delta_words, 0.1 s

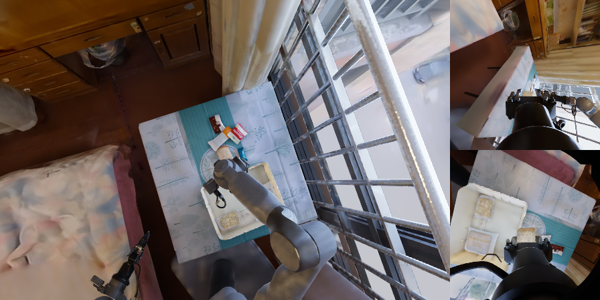R 7 1236 24, -3 100 5, -65 -6 76, 61. L -302 1204 -233, 41 43 80, 19 -90 38, 46. Camera 1361, 1 100 9, 100 -1 0

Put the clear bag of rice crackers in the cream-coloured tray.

R left 9 up 1 near 39 cw 5 close 5 L right 0 tipaway 0 open 1
